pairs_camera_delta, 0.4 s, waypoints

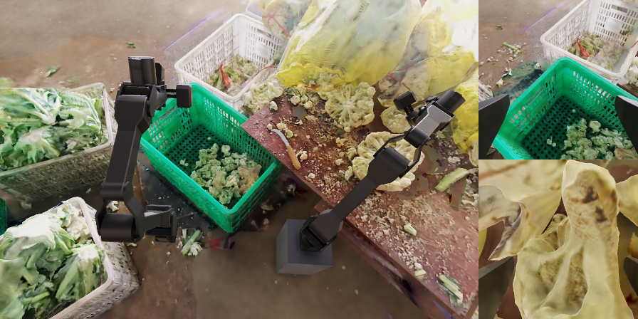R 615 -160 1044, 14 -25 96, 56 82 14, 86. L -221 -203 835, 1 -39 92, 100 5 1, 86. Camera 931, 0 -46 -89

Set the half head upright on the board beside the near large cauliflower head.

R: position x=-1 y=+0 z=+1 rotation rx=+0.0 ry=-0.3 rz=+0.2 grip=-58 | L: rotation rx=+0.1 ry=+0.0 rz=+0.0
